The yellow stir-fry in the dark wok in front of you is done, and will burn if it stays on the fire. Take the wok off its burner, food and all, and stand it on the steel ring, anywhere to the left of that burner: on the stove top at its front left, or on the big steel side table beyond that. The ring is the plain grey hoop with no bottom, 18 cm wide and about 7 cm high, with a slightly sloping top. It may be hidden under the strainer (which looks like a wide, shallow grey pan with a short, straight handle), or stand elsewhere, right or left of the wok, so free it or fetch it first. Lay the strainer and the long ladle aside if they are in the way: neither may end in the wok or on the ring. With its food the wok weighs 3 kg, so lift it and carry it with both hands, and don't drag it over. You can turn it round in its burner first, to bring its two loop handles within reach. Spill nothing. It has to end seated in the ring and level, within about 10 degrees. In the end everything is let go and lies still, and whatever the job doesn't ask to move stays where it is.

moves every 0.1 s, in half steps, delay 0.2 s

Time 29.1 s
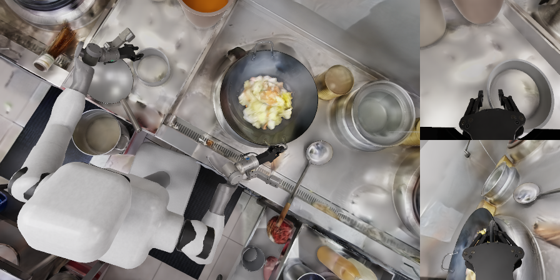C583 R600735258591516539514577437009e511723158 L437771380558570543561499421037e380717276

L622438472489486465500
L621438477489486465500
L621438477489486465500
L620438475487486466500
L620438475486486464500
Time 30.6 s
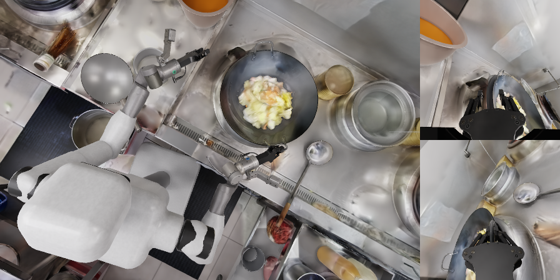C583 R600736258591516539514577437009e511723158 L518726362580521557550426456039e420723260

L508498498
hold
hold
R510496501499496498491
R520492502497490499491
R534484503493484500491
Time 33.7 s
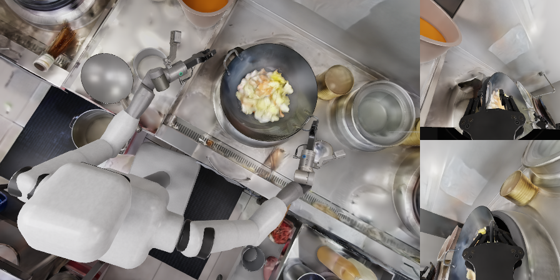C583 R640737290531513594554579471009e556704183 L523725361580519557548423458039e421722261

R499516510500496504491
R496518514500494504491
R497520515499496505491
R496520514499496505491
R496518509
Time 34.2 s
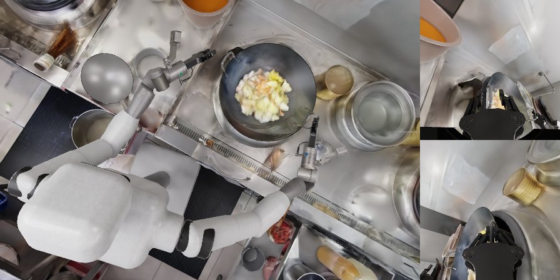C583 R641738293527512596554581475009e558703191 L523725361580519557548423458039e421722261

R497514506
R497512502
R496510500
R497510499
R500500500500500500491
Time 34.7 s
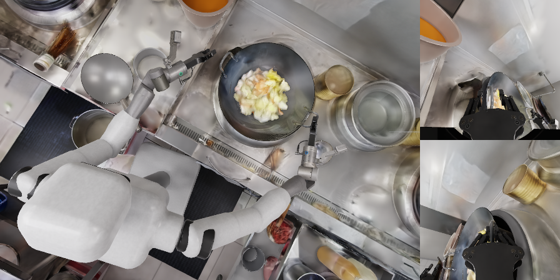C583 R641739295525512596553581476009e559702195 L523725361580519557548423458039e421722261

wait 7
L514508501
L532516503
L546522499
L551524501
L550526499
L546526499
L538522499
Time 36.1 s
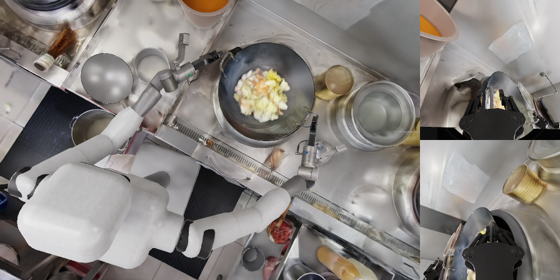C583 R641739295525512596553581476009e559702195 L532729362579518558548423459039e423718266

L531518498
L517510497503502501461
L506502499503502501461
L502500499502500499474e487494517
L500500500500500500492e484492521
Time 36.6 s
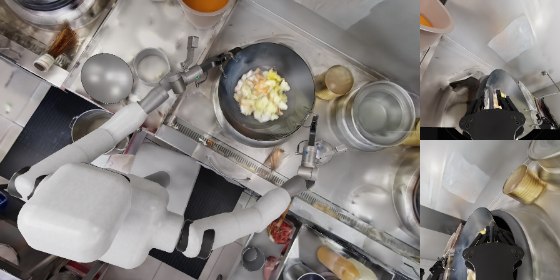C583 R641739295525512596553581476009e559702195 L539734362580518557548423458017e425713271

L502500499502502503491
L502500499501500502491
hold
hold
hold
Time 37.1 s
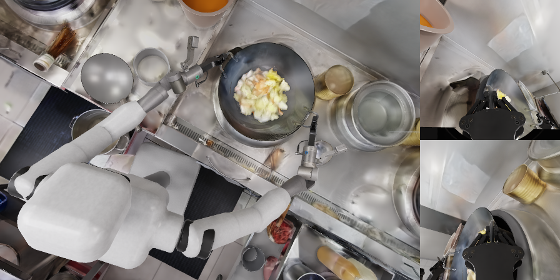C583 R641739295525512596553581476009e559702195 L539734362580518557548424457009e424712273

hold
hold
hold
hold
hold
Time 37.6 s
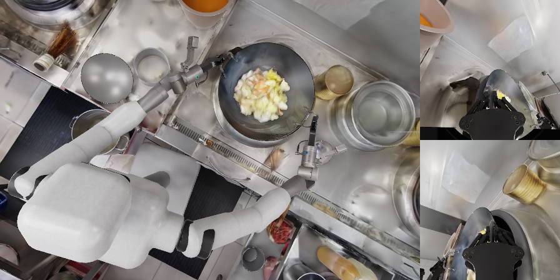C583 R641739295525512596553581476009e559702195 L539734362580518558548423458009e423712274

R497486502 L503486498
R493472504 L507474496
R491450508 L512452493
R491426512502498499491 L516432491500502496491e492488518
R491398517502498496491 L522410490499504494491e492480526
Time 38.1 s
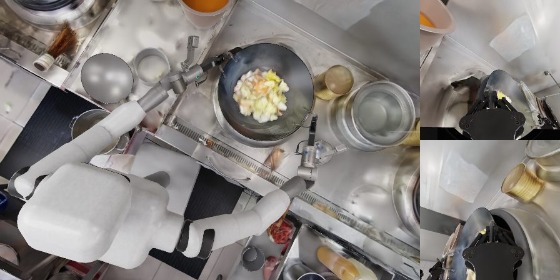C583 R640739294526516595551581472009e558702191 L539734362578521558551424459009e423712274

R492374518504498495491 L531386489500506493491
R497362518506496494491 L534374487499506491491
R497364518505496497491 L530378485498506489491
R497376518505496497491 L530386485498506489491e504468528
R497382518507496496491 L530392485499506491491e502464531
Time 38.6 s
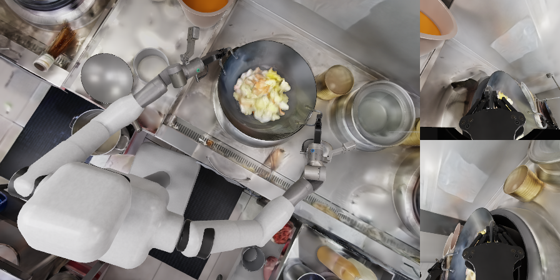C583 R639726295526525593549580465009e560700183 L538723363576529558555424466009e422709279

R496396516507496496491 L528404484503508494491
R494406517509496495491 L527416482504508491491
R494424517511496496491 L526434481503506489491
R493436516511496496491 L526444481503506489491e502488508
R494442513511496496491 L526450481503506489491e502488508
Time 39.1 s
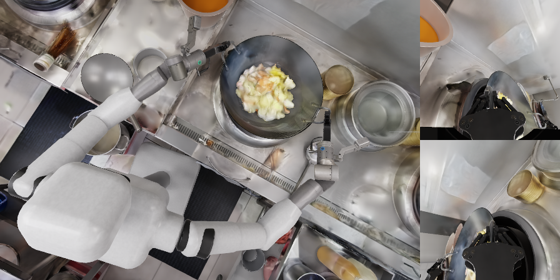C583 R639714295526529592548579461009e562696181 L538712364576532557555423469009e422704283

R495444515511496496491 L526450481506506490491
R493444516511496496491e500502507 L526452481506506490491
R492444514511496496491 L525452479506506490491
R494446513512496498491 L525452479504508491491
R495446515511496496491 L525452479504508491491
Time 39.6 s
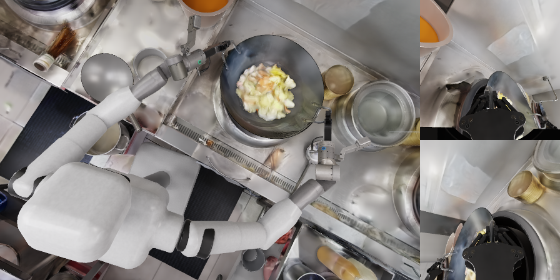C583 R639713295526530592549578461009e562696182 L538712364576531557555422470009e421703284

R495446515511496496491 L526452481504506491491
R479446519513496495491 L512452484506506490491
R466448522513496495491 L498452488506506490491
R445450529512496498491 L474454492504506491491
R431450533512494498491 L462456494503504489491
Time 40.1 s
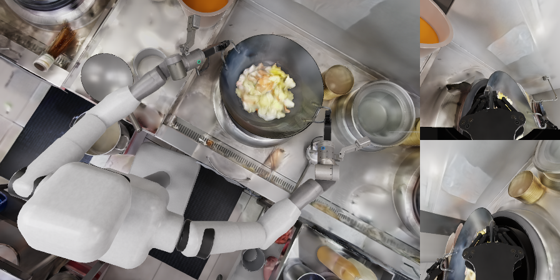C583 R638712296526529592549578461009e561698181 L537711364576531557555423469009e419703284

R412448536514494497491 L443454501505504488491e434512513
R400448539511494496491 L431454500506504490491e424512511
R381452545511492496491 L413456509507504492491
R373452548514492497491 L404458509506504490491
R365450550514492497491e456546504 L396456511507504489491
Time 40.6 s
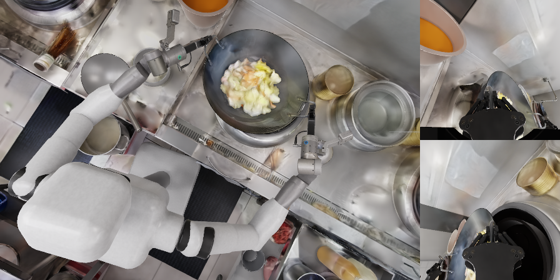C583 R620712302525529592550578462009e555705178 L517711369575531558555422469009e403707286

R365450550512492498491e458544510 L396456511506504490491
R364450548512494498491 L397456513506504490491e430514478
R364450548514494497491 L397456513507504489492e437512474
R362452549514492497491 L397458513506502487492
R361456547512492498491 L397460513506502490492
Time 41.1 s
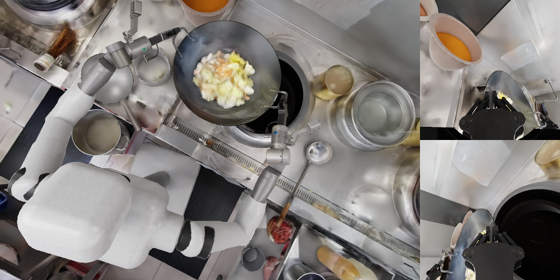C583 R589712311524527593551578464009e544715178 L485711376575530559556423469009e381710282

R361454547512492498491 L397458513506504490492
R361450547512492498491 L396456516507504489492
R363458546513492499491 L399462516507504489492
R362466545513492499491e450530542 L401472515506504490491e456488479
R365480543512492500491e444530539 L404486514506504490491e463492480
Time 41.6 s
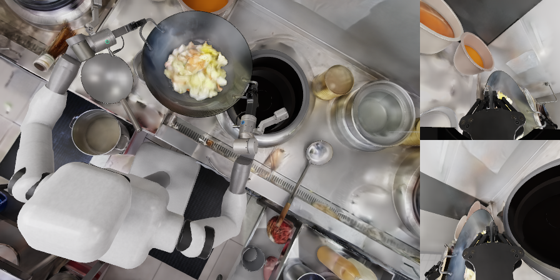C583 R559712321523526594553578466009e535722183 L453710383573528562555423469009e363708277

R370488542515490503491 L408492516506504490491
R376500541515490503491 L416500514507504492491
R381512538513492502491 L422506512508504493491
R385520536511492503491 L425514511508504493491
R389522536512492505491 L431516512507504492491
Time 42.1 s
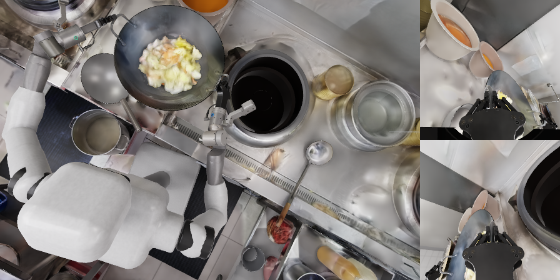C583 R531719330521523595554579469009e522728190 L424716389573527563556423468009e353704272

R399522533514492504491 L441516510505504493491
R405518531513492502491 L449512511507504492491
R432518523511494503491 L480510505508504491491e511506507
R456520516511494503491 L503516501506504490491e519514505
R476508511512496500491 L524508498505506488491
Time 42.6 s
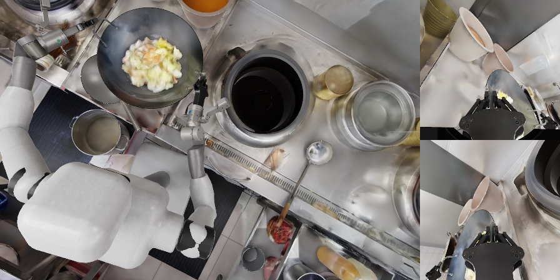C583 R510734336519521596553580472009e512731193 L402730393571528565558425468009e349701271

R480498509509496499491 L529500497506506490492
R486490508510496501491e513498506 L526492501507506489492
R492490507510496501491e518498503 L523490503506506490492
R499496505505494501491 L516496507502506492492
R506510503499496503491 L509510511497504495491
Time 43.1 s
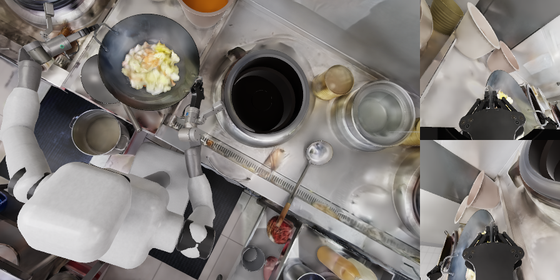C583 R508744336518521596552581473009e511731193 L400739393571527565558425468009e352703273

R506506503 L508508507
R505504501 L509506499
R505504501 L507506496
R507504500 L507506496
R507504500 L507506496
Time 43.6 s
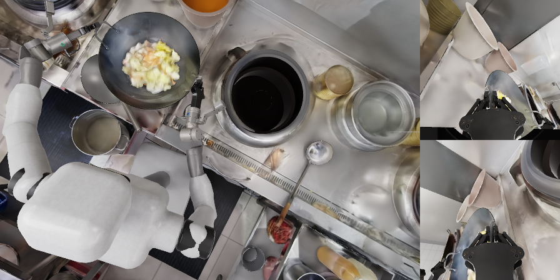C583 R508745336516520597551582474009e513731193 L401739395573525564555423467009e355702276

R505504501 L507506496
R505504501 L507506496
R507504500 L507506496
R504502500500500500531 L505506497500502500531
R503502501500500500531 L503504498500500500531
R503498501500500500524 L500500500499500498525
R503496501500500500506 L495494503500500500507
R512484484 L478482501
R523472468 L461472500
R534460455 L444454500
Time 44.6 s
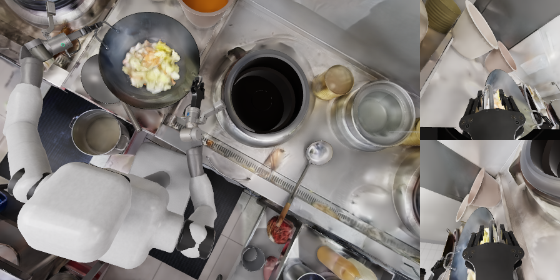C583 R508745336515521597551582474038e513731192 L401740395573525563554423468039e355702276

R537450451 L442444499
R526430457 L451424496
R517416465 L465412490
R508424477 L476428491
R505442485 L484446493
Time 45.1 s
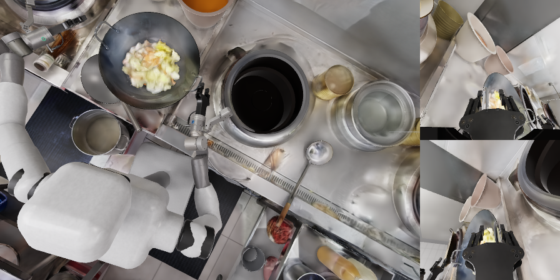C583 R513733325515522596551582473038e518729183 L390726394573525563554422468039e349697274

R503470494 L493472495
R506486499 L495488499
R507496500
R507496500
R507496500
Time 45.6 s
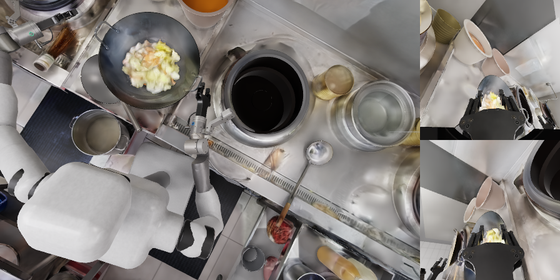C583 R513724323515521597551582474038e519729182 L387718392573525563555423467039e345694272

R507496500
R504496500
R503496501
hold
hold
hold
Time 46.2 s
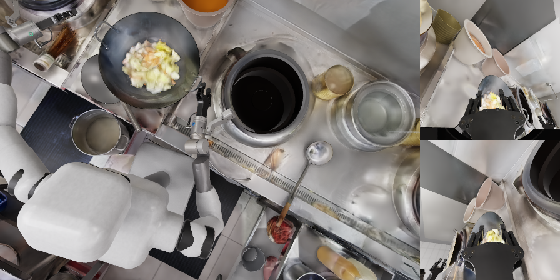C583 R514724323515521597551582474038e520729182 L387717392573525563555423467039e344694272

hold
hold
hold
hold
hold
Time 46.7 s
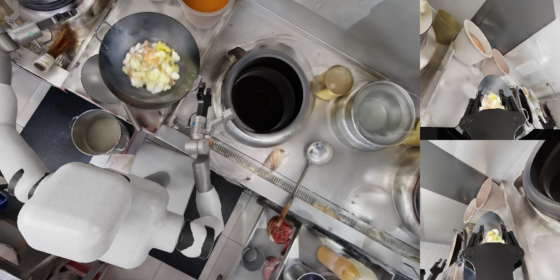C583 R514724323515521597551582474038e520729182 L387717392573525563555423467039e344694272

hold
hold
hold
hold
hold
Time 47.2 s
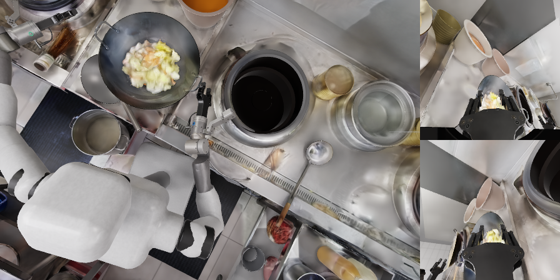C583 R514724323515521597551582474038e520729182 L387717392573525563555423467039e344694272

hold
hold
hold
hold
hold
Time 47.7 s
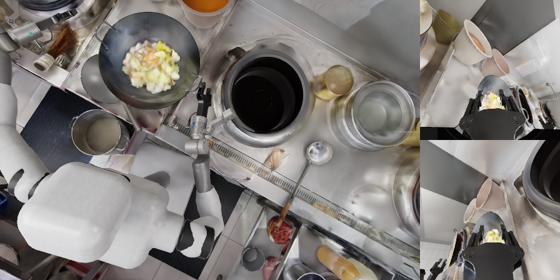C583 R514724323515521597551582474038e520729182 L387717392573525563555423467039e344694272

done
